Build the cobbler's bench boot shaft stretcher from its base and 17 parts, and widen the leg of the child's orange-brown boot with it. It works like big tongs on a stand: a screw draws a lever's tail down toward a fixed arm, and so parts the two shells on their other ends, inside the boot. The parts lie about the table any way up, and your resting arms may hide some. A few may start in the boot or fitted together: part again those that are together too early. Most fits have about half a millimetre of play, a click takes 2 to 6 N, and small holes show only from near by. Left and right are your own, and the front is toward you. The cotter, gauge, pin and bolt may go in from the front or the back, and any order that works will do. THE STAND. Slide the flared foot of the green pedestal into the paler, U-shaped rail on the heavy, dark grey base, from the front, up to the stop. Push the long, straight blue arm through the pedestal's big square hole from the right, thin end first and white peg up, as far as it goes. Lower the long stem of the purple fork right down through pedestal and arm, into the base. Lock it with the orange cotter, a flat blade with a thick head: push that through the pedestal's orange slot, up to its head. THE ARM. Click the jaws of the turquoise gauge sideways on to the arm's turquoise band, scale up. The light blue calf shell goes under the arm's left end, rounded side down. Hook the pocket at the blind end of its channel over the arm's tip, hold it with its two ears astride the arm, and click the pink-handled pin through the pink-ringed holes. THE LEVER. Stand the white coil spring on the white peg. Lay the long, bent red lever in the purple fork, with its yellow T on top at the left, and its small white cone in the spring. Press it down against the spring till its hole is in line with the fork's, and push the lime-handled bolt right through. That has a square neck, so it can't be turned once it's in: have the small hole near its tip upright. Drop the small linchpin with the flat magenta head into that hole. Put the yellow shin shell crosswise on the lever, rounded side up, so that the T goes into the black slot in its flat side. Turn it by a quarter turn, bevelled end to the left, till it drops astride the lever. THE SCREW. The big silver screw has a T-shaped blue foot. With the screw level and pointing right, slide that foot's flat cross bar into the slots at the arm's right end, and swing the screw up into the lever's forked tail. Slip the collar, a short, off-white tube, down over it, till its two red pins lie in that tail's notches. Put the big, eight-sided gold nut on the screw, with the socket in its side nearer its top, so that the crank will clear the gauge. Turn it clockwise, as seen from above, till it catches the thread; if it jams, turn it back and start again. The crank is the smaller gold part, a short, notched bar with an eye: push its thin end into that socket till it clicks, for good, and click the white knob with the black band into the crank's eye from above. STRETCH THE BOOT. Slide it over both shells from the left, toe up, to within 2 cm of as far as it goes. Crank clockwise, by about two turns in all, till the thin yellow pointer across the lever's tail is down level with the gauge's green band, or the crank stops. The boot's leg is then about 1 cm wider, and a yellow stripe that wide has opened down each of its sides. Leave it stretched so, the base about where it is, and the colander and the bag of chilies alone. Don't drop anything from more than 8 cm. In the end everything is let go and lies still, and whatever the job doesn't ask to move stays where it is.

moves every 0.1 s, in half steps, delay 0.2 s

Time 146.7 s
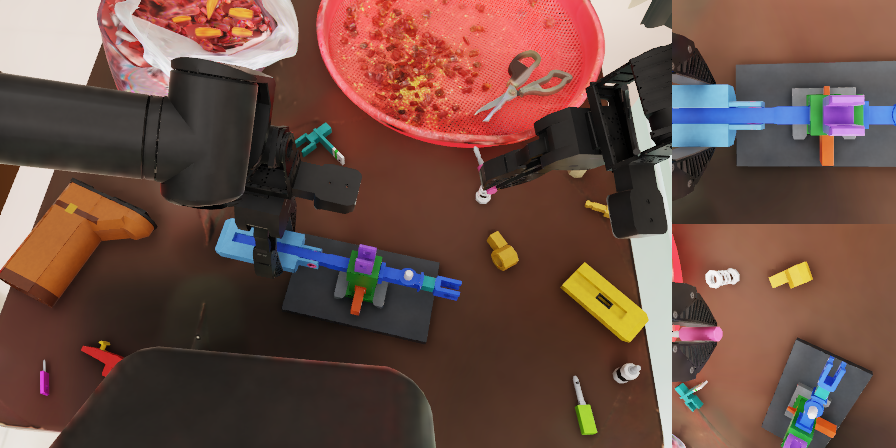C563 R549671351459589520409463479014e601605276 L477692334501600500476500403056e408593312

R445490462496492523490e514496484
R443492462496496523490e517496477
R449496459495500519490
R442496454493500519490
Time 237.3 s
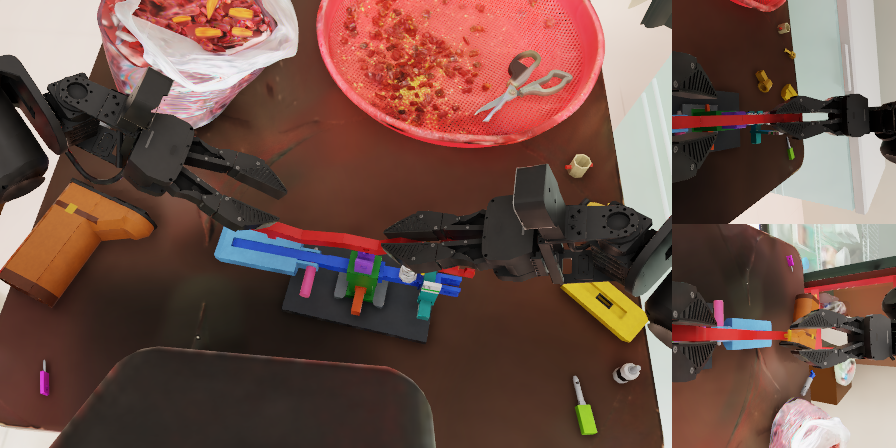C563 R514665325416550520523500597014e616611241 L480660335584551482477504403034e369612287

L509514493496500501500
L509514493
L509514494496498501500
L509514494
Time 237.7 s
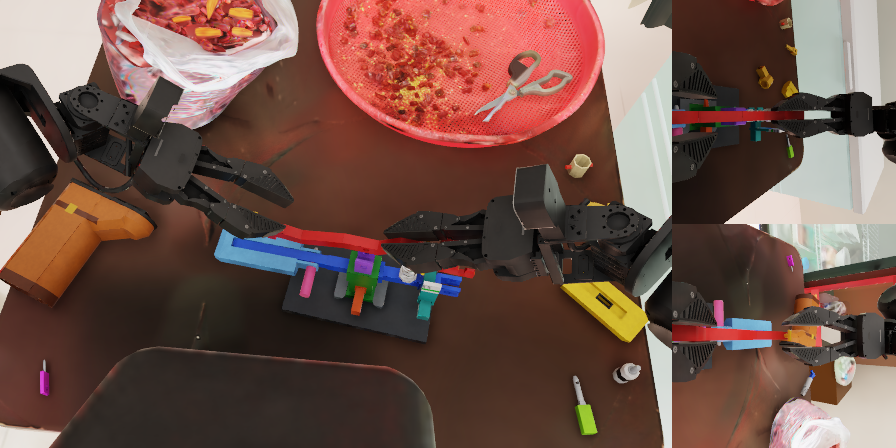C563 R514665325416550520523500597014e616611241 L482663333584550481477502403034e370613287

L505510493e502514498
L503506495e502512498
hold
hold
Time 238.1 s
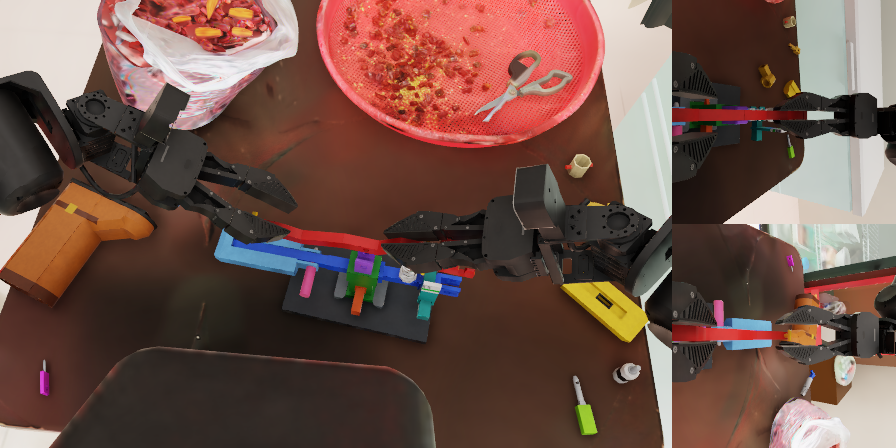C563 R514665325416550520523500597014e616611241 L483664332584550481479500402034e370615287

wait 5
L515510496
L531518493
L539524488
L537524488
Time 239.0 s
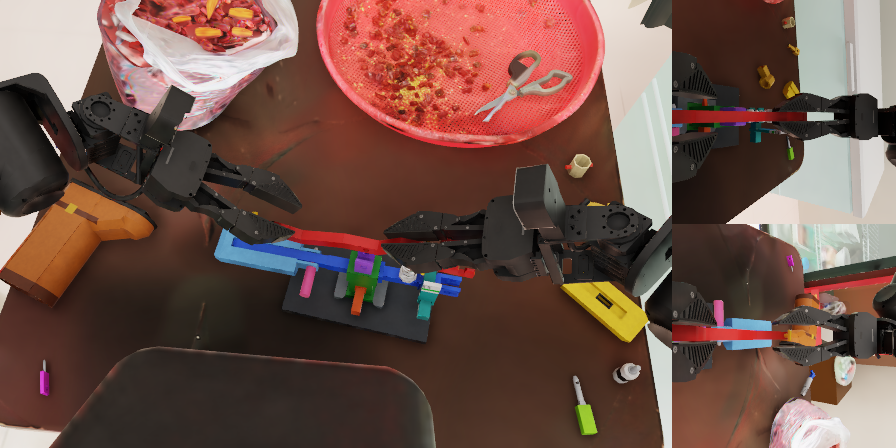C563 R514665325416550520523500597014e616611241 L485666332585550482479501402034e371616288

L533524489
L527520492
L521516493
L510510496
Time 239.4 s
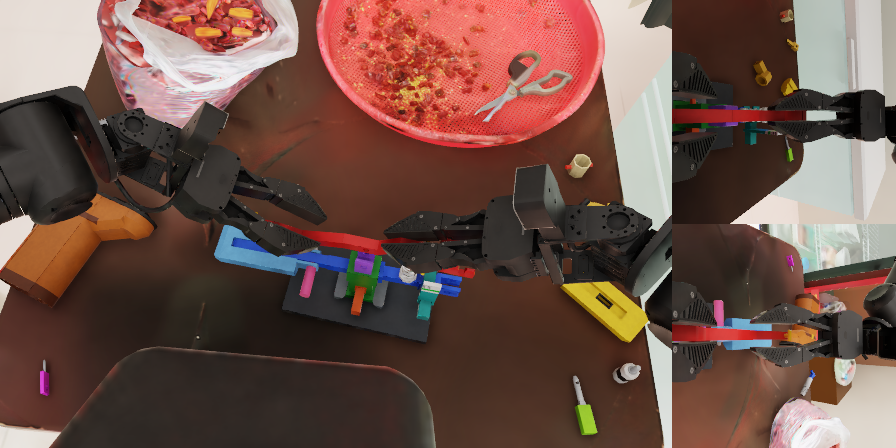C563 R514665325416550520523500597014e616611241 L493670330585550481478501402034e375618291

L508510497
L510510498
L512510496
L510510498
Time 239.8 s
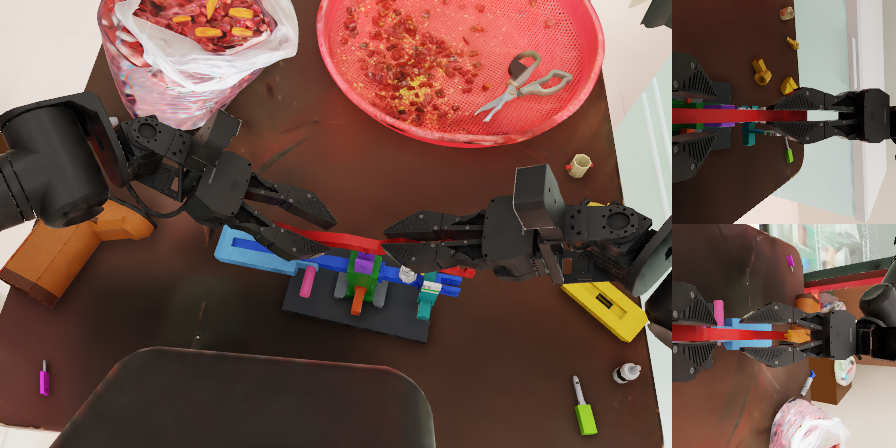C563 R514665325416550520523500597014e616611241 L496671330585550481478500402034e376620292

L510510496
L510510496e508516501
L506508497e506514499
L504502497
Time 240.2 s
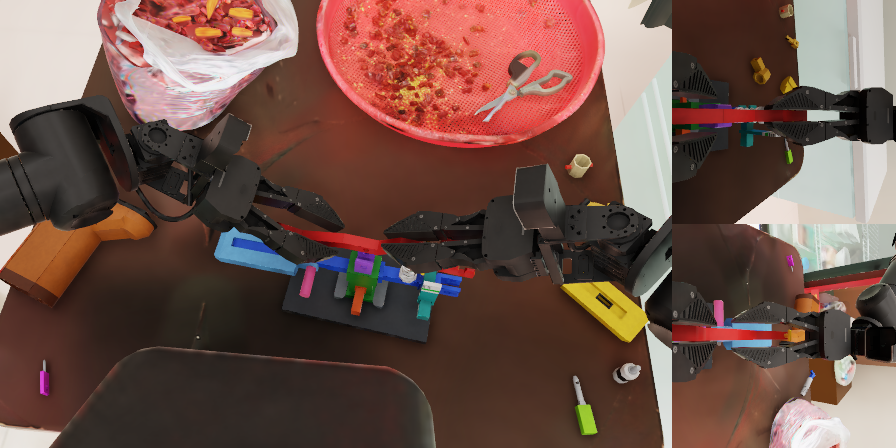C563 R514665325416550520523500597014e616611241 L498673329584550481478500402034e378621293

hold
hold
hold
L500500500500502500472
L500500500500502500472
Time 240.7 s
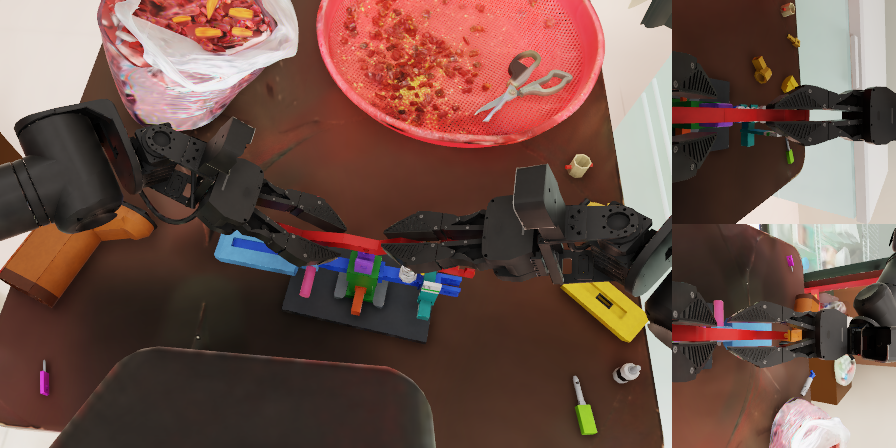C563 R514665325416550520523500597014e616611241 L498674329584550481478500402034e378622292

L500500502500500500481
L500498500500500500493
L500498500500500500493
L500500500500500500493
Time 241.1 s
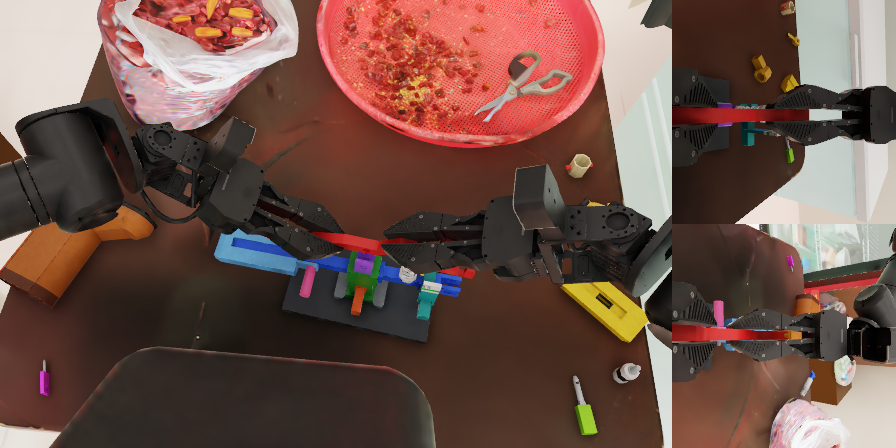C563 R514665325416550520523500597014e616611241 L498674329584550481478500403014e378622293

R500500502500500500535
R500500502500500500535
R533470493502498500529
R569440485502498500512
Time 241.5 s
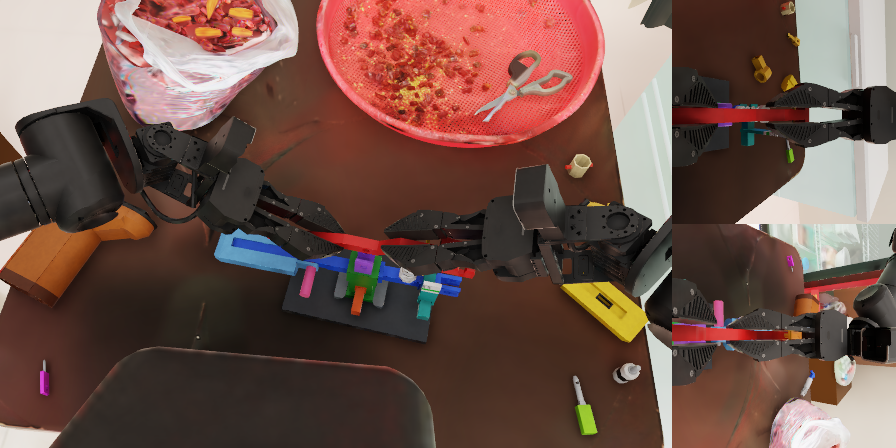C563 R514665325416550520523500597027e616609240 L498674329584550481478500403014e378622293

R584456493505492493500
R576486496506486489500
R575494500506486489500
R575498502510482488500
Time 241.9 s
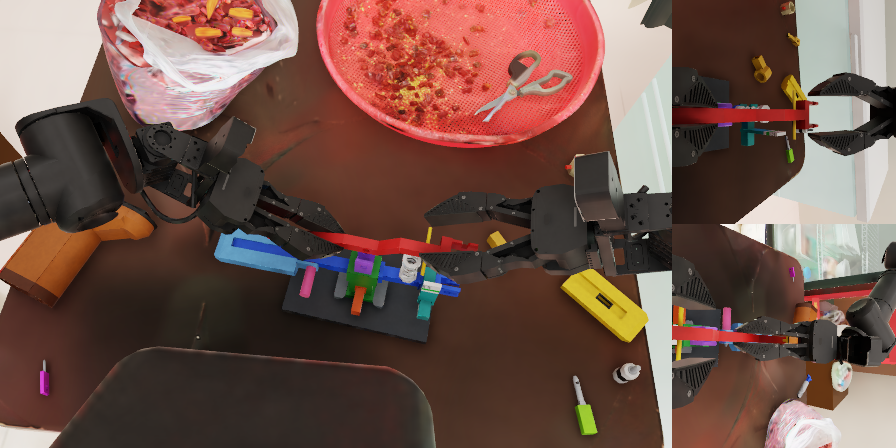C563 R526657323416551516517497599047e618600236 L498674329584550481478500403014e378622293

R576504506512478488500
R564506508509482491500
R561510505510482488500
R566514498512474486500
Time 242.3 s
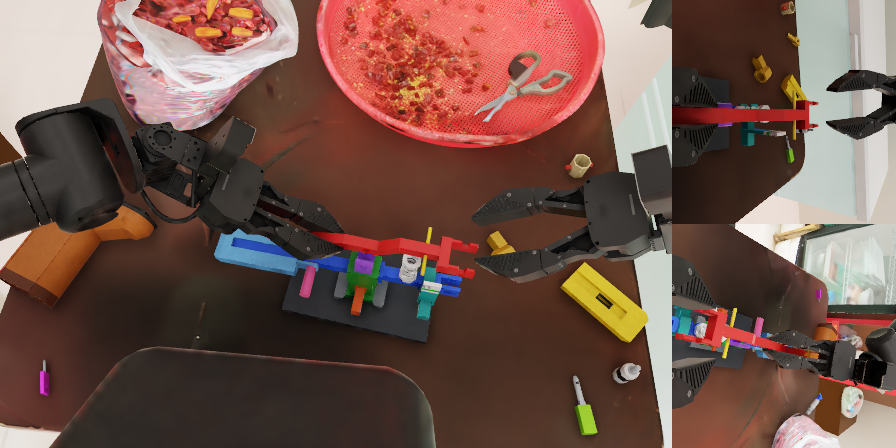C563 R541657322418557507501490599048e618599235 L498674329584550481478500403014e378622293

R543508501507484491500
R535512503509484491500
R547520489512474486500
R551524488514472486500
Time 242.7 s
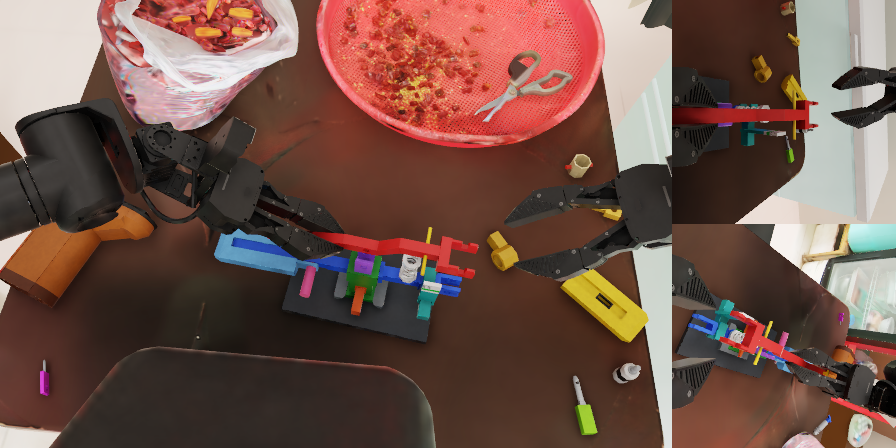C563 R552660321423564499485484598048e618603238 L498674329584550481478500403014e378622293

R546524487514472486500
R540526486514472486500
R538528484514470484500
R534530483514470484500
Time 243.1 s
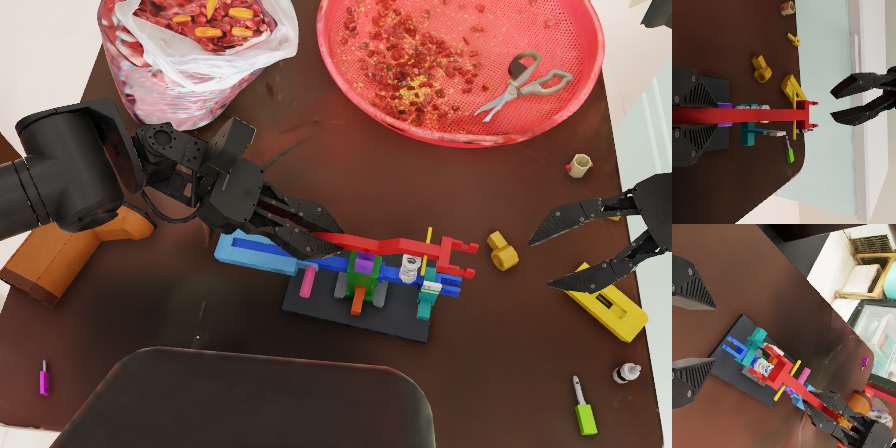C563 R561665317432573490462477590048e617607241 L498674329584550481478500403014e378622293

R530530483514470486500
R529532479514472486500
R529532479514472484500
R529532475512470484500
